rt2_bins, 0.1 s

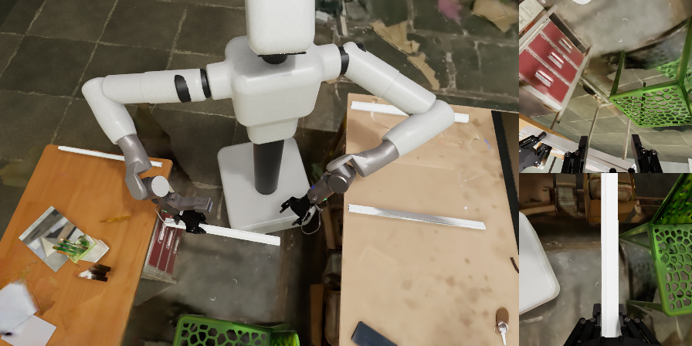R 308 -312 41, 37 44 -82, 88 -44 17, 19. L 341 -11 83, 12 -55 -83, 81 54 -24, 53. Camera 616 -180 1151, -39 9 -92, 22 98 0

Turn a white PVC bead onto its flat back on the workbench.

0 121 137 132 156 137 112 255 128 128 128 128 128 128 59
